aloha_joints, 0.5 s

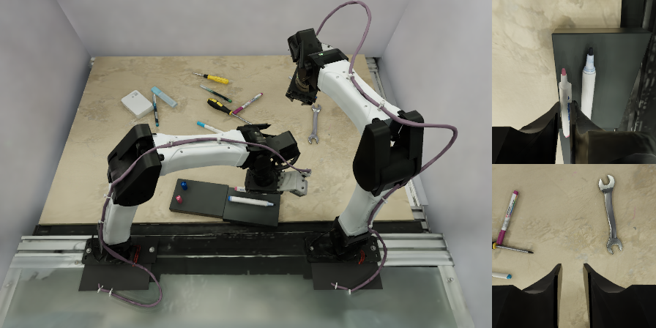R joints 18 98 88 -47 17 37, 403 -199 169, 56 -12 -82, -37 -92 -11, 25. L joints -68 118 94 -55 5 31, 156 -71 58, -2 -20 -98, -99 17 -1, 12. Camera -186 -36 830, 49 -1 -87, -1 -100 0
[-1.192, 2.059, 1.635, -0.959, 0.089, 0.547, 0.13, 0.319, 1.718, 1.536, -0.824, 0.305, 0.650, 0.28]

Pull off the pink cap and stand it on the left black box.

[-1.191, 2.078, 1.598, -0.919, 0.092, 0.546, 0.00, 0.319, 1.718, 1.536, -0.824, 0.305, 0.650, 0.29]
